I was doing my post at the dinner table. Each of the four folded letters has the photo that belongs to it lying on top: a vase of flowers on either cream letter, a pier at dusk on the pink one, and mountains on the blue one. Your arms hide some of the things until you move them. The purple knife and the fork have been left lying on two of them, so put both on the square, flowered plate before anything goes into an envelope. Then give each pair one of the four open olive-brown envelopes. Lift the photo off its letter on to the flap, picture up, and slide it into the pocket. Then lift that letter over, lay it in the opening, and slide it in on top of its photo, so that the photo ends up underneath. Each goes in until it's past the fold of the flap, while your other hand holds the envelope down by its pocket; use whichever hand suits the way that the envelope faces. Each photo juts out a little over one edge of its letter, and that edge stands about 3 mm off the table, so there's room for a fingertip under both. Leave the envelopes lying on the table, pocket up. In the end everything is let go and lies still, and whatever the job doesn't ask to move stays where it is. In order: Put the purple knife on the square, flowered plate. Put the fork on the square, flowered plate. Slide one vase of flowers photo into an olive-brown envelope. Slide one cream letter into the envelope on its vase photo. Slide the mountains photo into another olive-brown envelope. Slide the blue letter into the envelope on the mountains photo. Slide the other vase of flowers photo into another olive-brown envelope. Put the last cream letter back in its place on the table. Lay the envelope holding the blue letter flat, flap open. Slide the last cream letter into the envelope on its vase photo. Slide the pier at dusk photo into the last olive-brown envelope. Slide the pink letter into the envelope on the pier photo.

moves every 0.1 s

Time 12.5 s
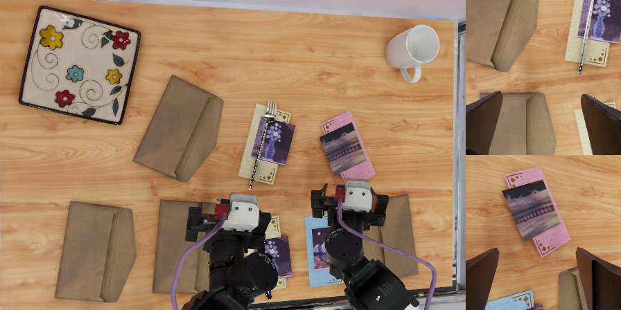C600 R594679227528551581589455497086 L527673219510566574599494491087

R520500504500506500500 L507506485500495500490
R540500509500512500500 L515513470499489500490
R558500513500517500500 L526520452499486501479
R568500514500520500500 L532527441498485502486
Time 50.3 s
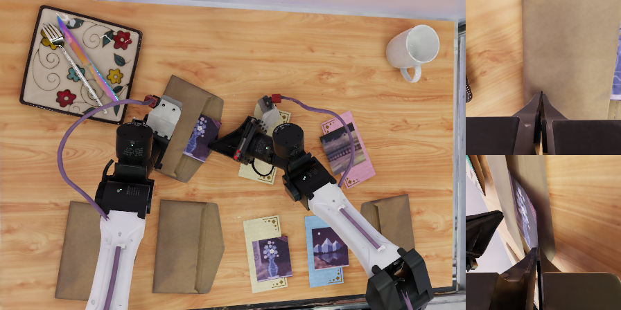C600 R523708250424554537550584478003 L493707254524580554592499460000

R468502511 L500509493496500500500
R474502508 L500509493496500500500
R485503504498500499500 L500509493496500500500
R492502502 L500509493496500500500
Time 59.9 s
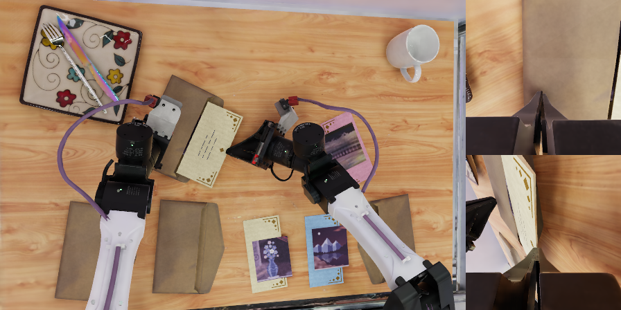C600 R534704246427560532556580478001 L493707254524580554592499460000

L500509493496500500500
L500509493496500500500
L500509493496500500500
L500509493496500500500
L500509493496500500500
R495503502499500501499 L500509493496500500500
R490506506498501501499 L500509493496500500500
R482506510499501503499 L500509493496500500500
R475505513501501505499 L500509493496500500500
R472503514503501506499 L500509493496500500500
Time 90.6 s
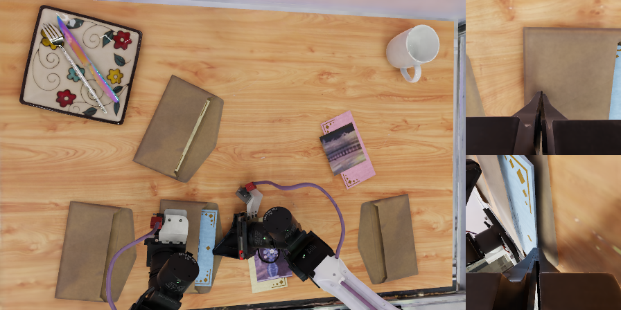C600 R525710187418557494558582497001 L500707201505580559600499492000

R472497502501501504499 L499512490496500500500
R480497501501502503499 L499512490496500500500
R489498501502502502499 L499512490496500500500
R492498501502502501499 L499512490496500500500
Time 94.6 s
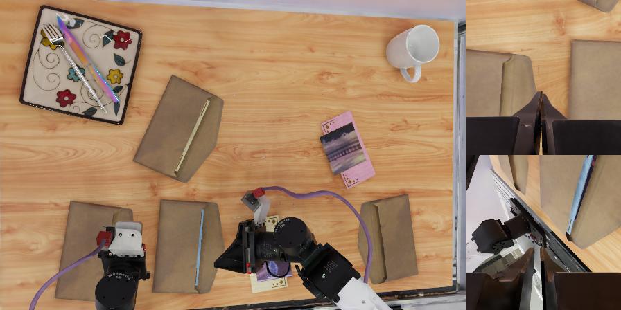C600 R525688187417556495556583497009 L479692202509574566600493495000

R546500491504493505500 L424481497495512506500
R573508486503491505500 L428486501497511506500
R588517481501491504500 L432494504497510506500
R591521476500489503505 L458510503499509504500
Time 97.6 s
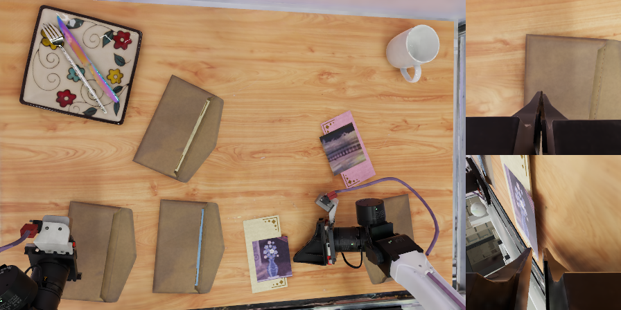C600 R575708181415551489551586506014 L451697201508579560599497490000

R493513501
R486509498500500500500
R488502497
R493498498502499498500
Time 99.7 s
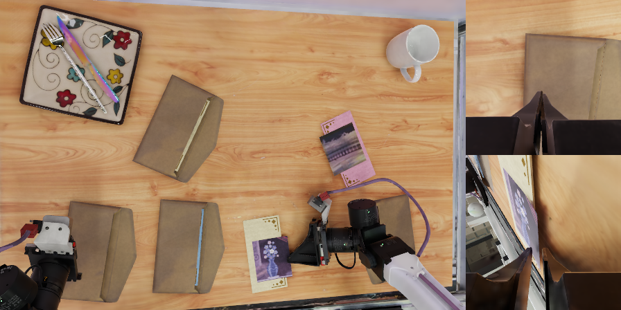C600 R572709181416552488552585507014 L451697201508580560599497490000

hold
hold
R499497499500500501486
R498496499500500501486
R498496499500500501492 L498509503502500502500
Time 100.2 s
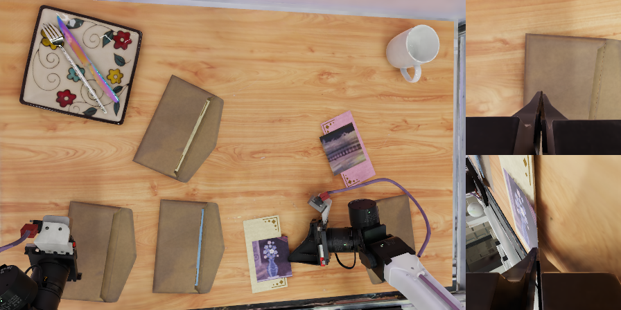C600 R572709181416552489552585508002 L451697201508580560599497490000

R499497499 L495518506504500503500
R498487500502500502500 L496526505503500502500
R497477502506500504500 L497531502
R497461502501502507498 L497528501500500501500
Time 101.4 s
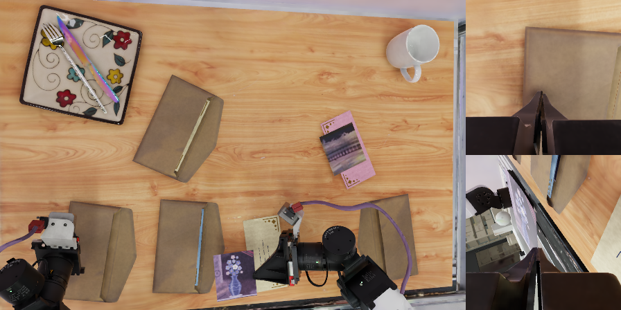C600 R543690178411546493545589505002 L451707201507580560600498490000

R428511519497519495499 L501513491495500501500
R425504523501519497499 L501513491495500500500
R424502523502519498498 L501513491495500500500
R425505521502518498499 L501513491496500500500
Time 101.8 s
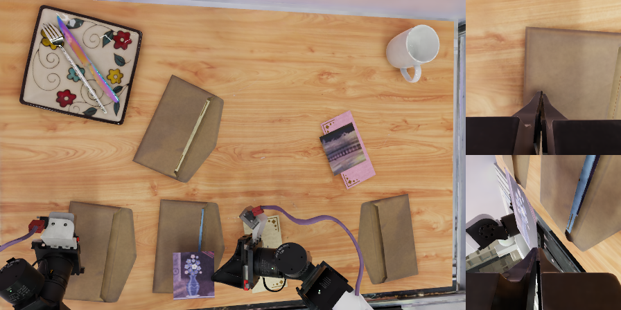C600 R521692178414550499550586500002 L450707201507580559599499490000

R426507519501517497498 L502512491496500500500
R431511519501516497499 L502512491496500500500
R437516518501514497499 L502512491496500500500
R454527516500512496499 L502512491496500500500
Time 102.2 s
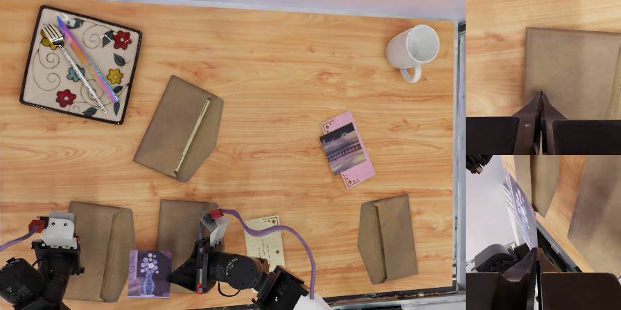C600 R499693180414551506551586499002 L450707201507580560599499490000

R467537515499509495499 L502512491496500500500
R478542514499508494499 L502512491496500500500
R482541514499507494499 L502512491496500500500
R484530512500506496499 L502512491496500500500
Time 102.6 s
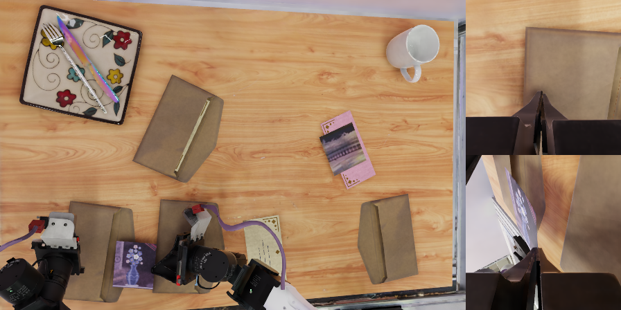C600 R492703181417556508556583496002 L450707201507580560599499490000

R486520509500505498499 L502512491496500500500
R490511508501505500499 L502512491496500500500
R493508508501505500499 L502512491496500500500
R496508508501505500499 L502512491496500500500
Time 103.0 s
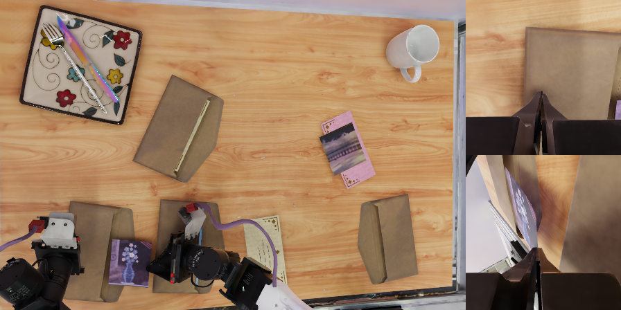C600 R489705181418556508556583496002 L450707201507580560599499490000

R496508508500505500499 L502512491496500500500
R497509508500505500499 L502512491496500500500
R496508508500505500499 L502512491496500500500
R497508507501504500499 L502512491496500500500
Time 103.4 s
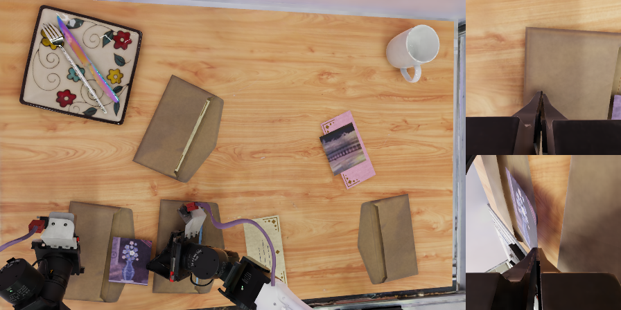C600 R489707182419557509557582494002 L450707201507580560599499490000

R497503506501503501499 L502512491496500500500
R497498504 L502512491496500500500
R498498503 L502512491496500500500
R499498501 L502512491496500500500
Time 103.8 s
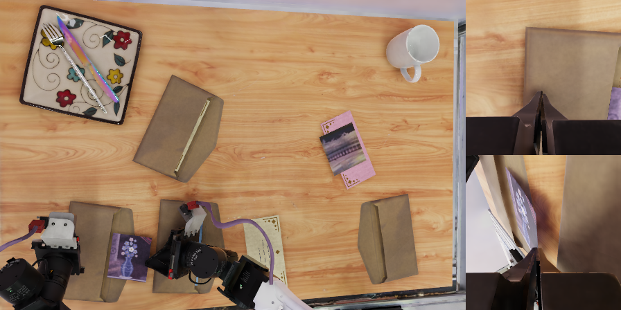C600 R489708184419557512557582494002 L450707201507580560599499490000

L502512491496500500500
L502512491496500500500
L502512491496500500500
L502512491496500500500
L502512491496500500500
R495502500500501499507 L502512491496500500500
R491504502500504498500 L502512491496500500500
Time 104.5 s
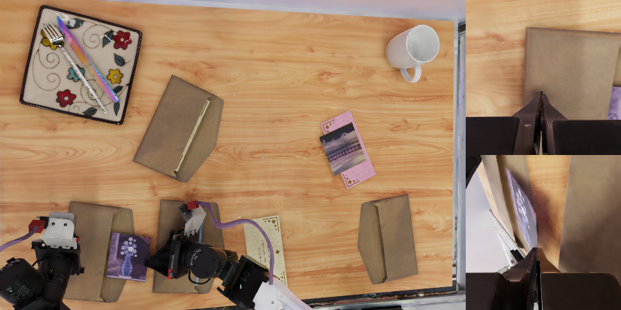C600 R488707184418556512556583494002 L450707201507580560599499490000

R482505503500503499500 L502512491496500500500
R478507503 L502512491496500500500
R476508503499502499500 L502512491496500500500
R477509504498502498500 L502512491496500500500
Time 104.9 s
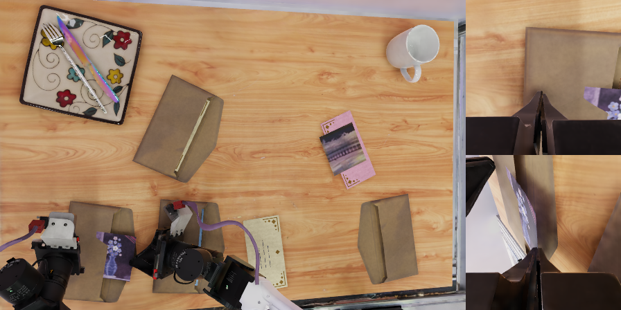C600 R479707185417553514553585495002 L450707201507580560599499490000

R478510503498502498500 L502512491496500500500
R478510504498501497500 L502512491496500500500
R480511503498501497500 L502512491496500500500
R481511503498501496500 L502512491496500500500
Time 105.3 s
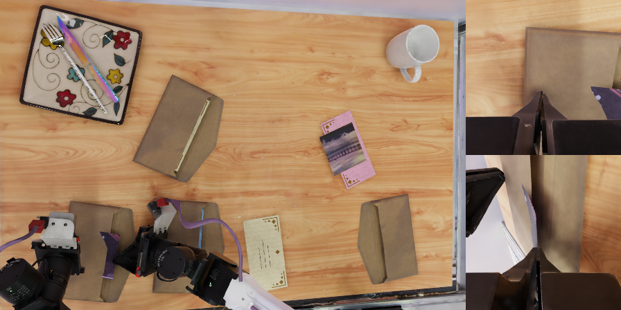C600 R471707186416552514552585494002 L450707201507580560599499490000

R488510502498501496500 L502512491496500500500
R493509501499501497500 L502512491496500500500
R499507501499501497500 L502512491496500500500
R502507501500501497500 L502512491496500500500
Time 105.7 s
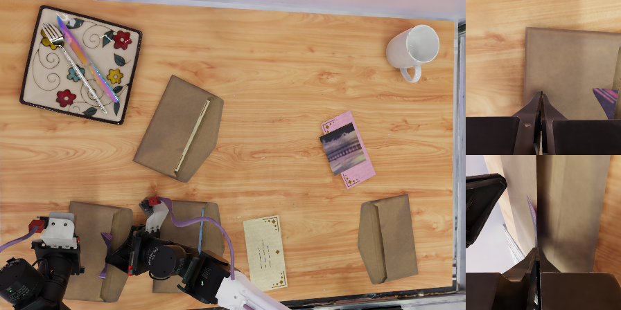C600 R467708187416552514552585494002 L450707201507580560599499490000

R502507501500501497500 L502512491496500500500
R503507500500501497500 L502512491496500500500
R503507500500501497500 L502512491496500500500
R503507501500501497500 L502512491496500500500
R503507500500501497500 L502512491496500500500
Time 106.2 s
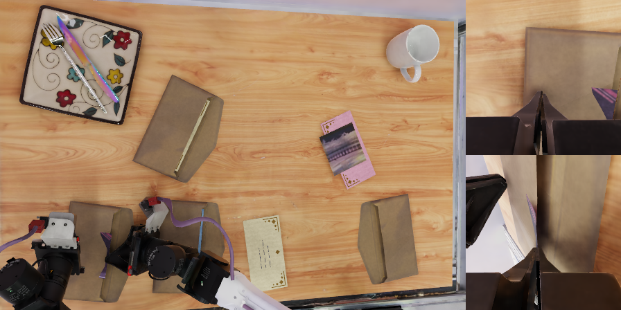C600 R467708187416552514552585494002 L450707201507580560599499490000

R503506500499501497500 L502512491496500500500
R503506500499501497500 L502512491496500500500
R503506500 L502512491496500500500
R503505500 L502512491496500500500
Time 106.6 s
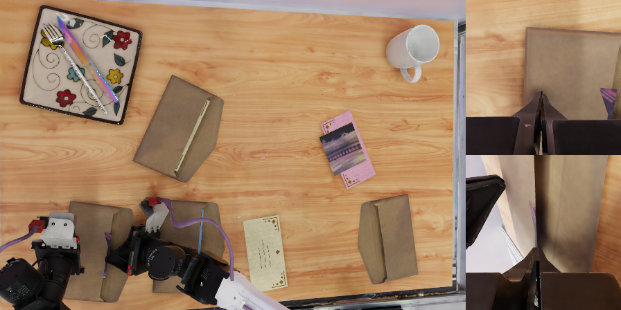C600 R468709187416553515553585493002 L450707201507580560599499490000

R503505500 L502512491496500500500
R502504500 L502512491496500500500
R502503500 L502512491496500500500
R501502500 L502512491496500500500
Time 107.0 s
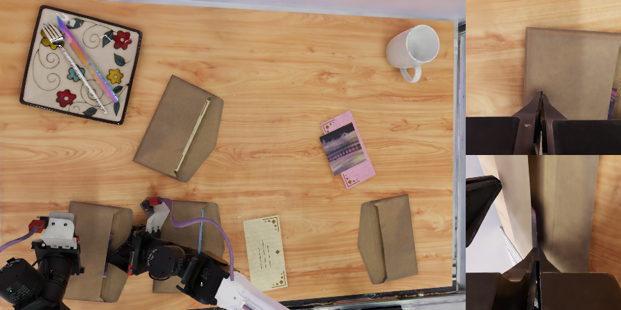C600 R468709187417554515554584493002 L450707201507580560599499490000

L502512491496500500500
L502512491496500500500
R500501500500499500514 L502512491496500500500
R500501501500500500508 L502512491496500500500
R500499500501499500506 L502512491496500500500
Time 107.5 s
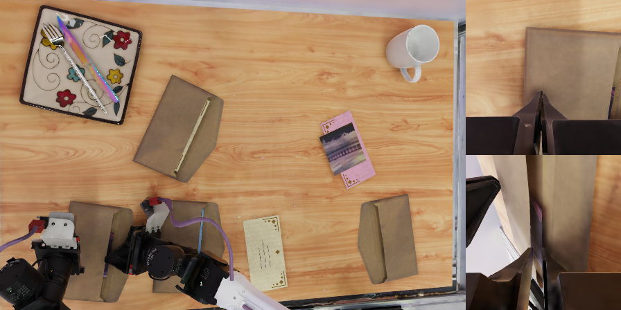C600 R468710186417555514554584492011 L450707201507580560599499490000

R501501500 L502512491496500500500
L502512491496500500500
L502512491496500500500
L502512491496500500500
R509496499500499496500 L502512491496500500500
R518491497499499491500 L502512491496500500500
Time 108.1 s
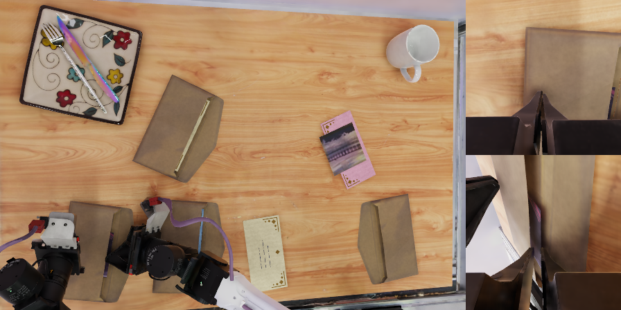C600 R468710186418555514554584493009 L450707201507580560599499490000

R522473495499499495500 L502512491496500500500
R526455492500498500500 L502512491496500500500
R541445493501496506500 L502512491496500500500
R551434497503494512500 L502512491496500500500
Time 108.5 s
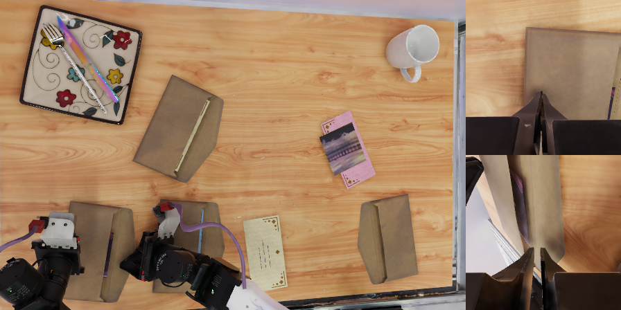C600 R478708183422562511561579492009 L450707201507580560599499490000

R567440502504492514500 L502512491496500500500
R574447506504490516500 L502512491496500500500
R579459504504488515500 L502512491496500500500
R581468500503486514500 L502512491496500500500
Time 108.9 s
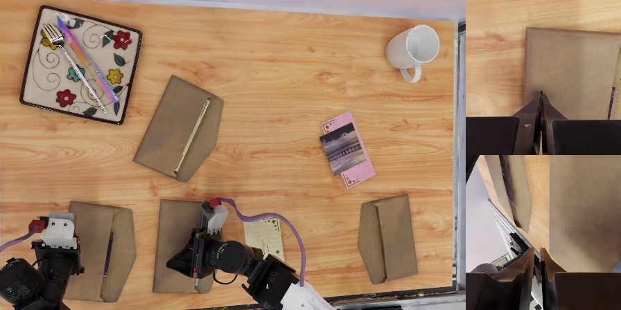C600 R505701185420559507559581493009 L450707201507580560599499490000

R582472496504485513500 L502512491496500500500
R583472493504484513500 L502512491496500500500
R584473491504483513500 L502512491496500500500
R585476489503482513500 L502512491496500500500
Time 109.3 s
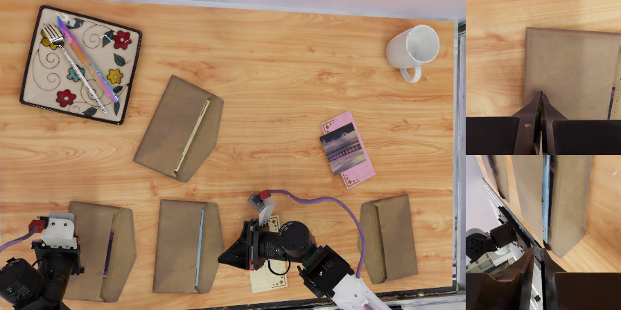C600 R532699187416555500555584497009 L450707201507580560599499490000

R588481484502482511500 L502512491496500500500
R590486479500481510500 L502512491496500500500
R590486477500482510500 L502512491496500500500
R588485478500482511500 L502512491496500500500
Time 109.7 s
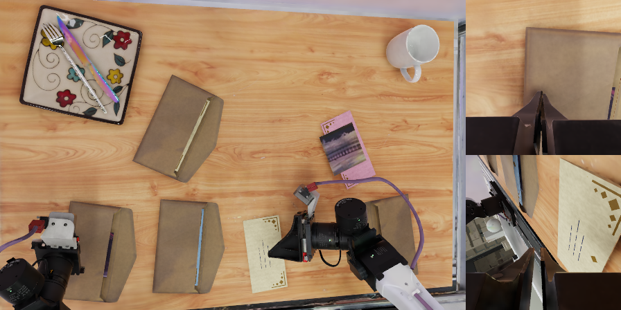C600 R560698188415552493552586502009 L450707201507580560599499490000

R574493483501486511500 L502512491496500500500
R557498493503488512500 L502512491496500500500
R524510495502492510500 L502512491496500500500
R498517495501496508500 L502512491496500500500
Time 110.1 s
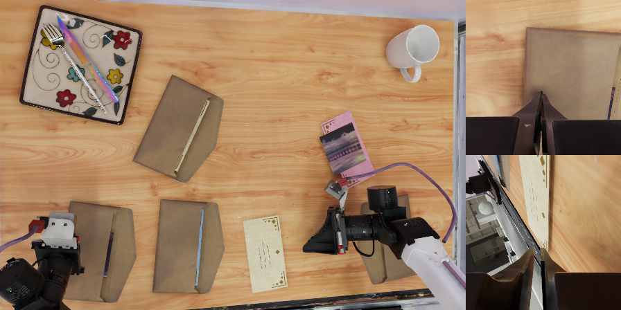C600 R578702189414549488549587506009 L450707201507580560599499490000

R482514493501498505500 L502512491496500500500
R477514493501499503500 L502512491496500500500
R480509492498500502500 L502512491496500500500
R484506493497500501500 L502512491496500500500
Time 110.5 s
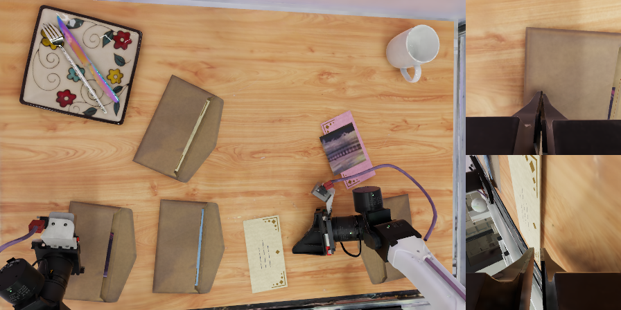C600 R573707187414549486548587510009 L450707201507580560599499490000

R489502494 L502512491496500500500
R493500495 L502512491496500500500
R496499495497502501500 L502512491496500499500
R498498495497502501500 L502512491496500499500
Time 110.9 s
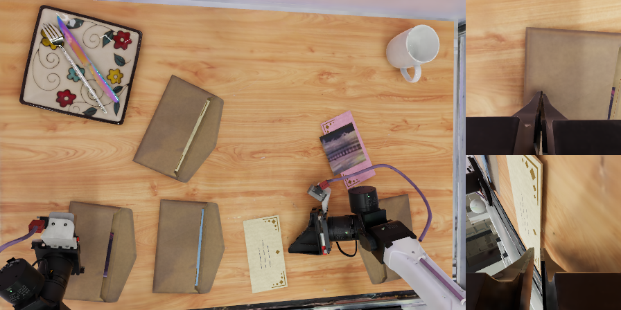C600 R572708187415550486549587510009 L450707201507580560599499490000

R498498494497501501500 L502512491496500500500
R498497494497501502500 L502512491496500500500
R498496495 L502512491496500500500
R498496496 L502512491496500500500
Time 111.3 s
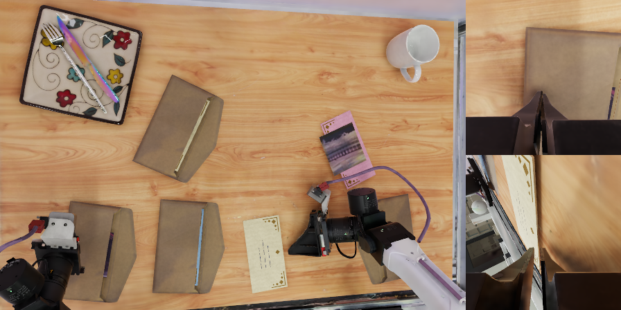C600 R572709185415550486550586507009 L450707201507580560599499490000

R497495499 L502512491496500500500
R497494500 L502512491496500500500
R498494500 L502512491496500500500
R499495500 L502512491496500500500
